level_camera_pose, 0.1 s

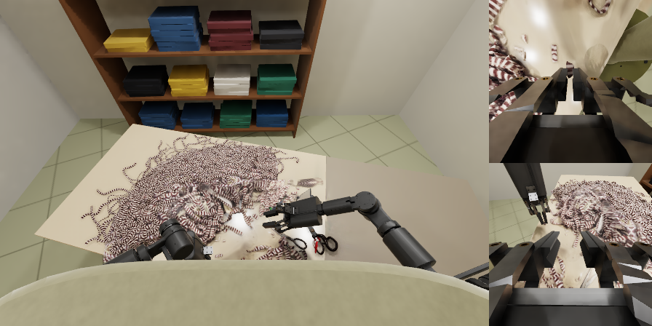R 74 755 344, -80 59 11, 14 0 99, 31. L -166 914 240, 17 99 0, 16 -3 -99, 8. Base. Camera 980, -1 77 64, 100 2 0
R518689336420559511514500599031 L459729310517599500516497401008 B500500500

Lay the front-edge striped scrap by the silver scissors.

R518689336420559511514500599032 L461727311520598500513497401003
